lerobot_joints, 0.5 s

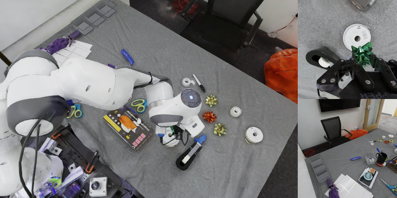R joints -19 28 -17 -112 14 139 11, 509 -346 131, 0 2 -100, 83 55 1, 36. Camera 193 -443 1052, 35 29 -89, 64 -77 0
{"j1.pos": -18.6, "j2.pos": 28.2, "j3.pos": -16.6, "j4.pos": -112.1, "j5.pos": 13.8, "j6.pos": 138.8, "j7.pos": 10.9, "grip.pos": 41}

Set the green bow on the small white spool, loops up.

{"j1.pos": -18.2, "j2.pos": 31.9, "j3.pos": -16.2, "j4.pos": -111.3, "j5.pos": 13.8, "j6.pos": 141.8, "j7.pos": 12.6, "grip.pos": 0}
